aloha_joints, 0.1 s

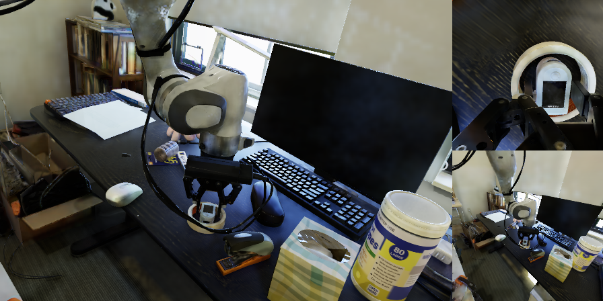R joints -6 30 -5 -128 8 159 -56, 524 -111 33, 0 0 -100, -63 78 0, 47. Camera 59 -482 483, 72 54 -43, 65 -75 15
[-0.099, 0.526, -0.089, -2.236, 0.147, 2.768, -0.976, 0.53]

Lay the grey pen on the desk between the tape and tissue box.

[-0.054, 0.441, -0.097, -2.239, 0.115, 2.687, -0.957, 0.54]
